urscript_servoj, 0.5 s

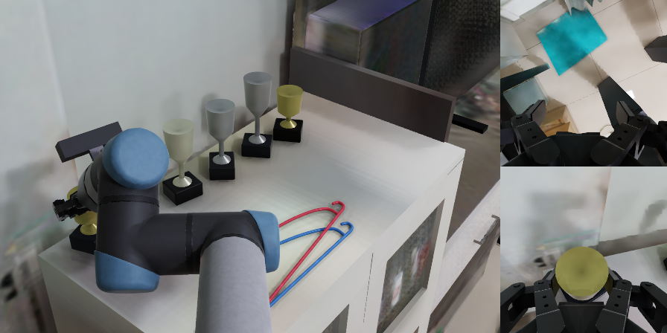R joints -243 -100 112 -142 -66 -26, 449 -619 104, 63 -34 -69, -47 -88 0, 49. L joints -203 -117 116 -89 -90 18, 329 256 9, 0 -1 -100, -66 -75 1, 85. Camera -119 -2 724, 34 -75 -57, -91 -42 0
servoj([-4.2462, -1.7459, 1.9504, -2.4784, -1.1482, -0.4540]) # right
rq_move(107) # right
servoj([-3.5477, -2.0335, 2.0228, -1.5574, -1.5764, 0.3199]) # left
rq_move(0) # left

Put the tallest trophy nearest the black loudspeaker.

servoj([-4.2467, -1.7365, 1.9878, -2.5244, -1.1476, -0.4538]) # right
rq_move(149) # right
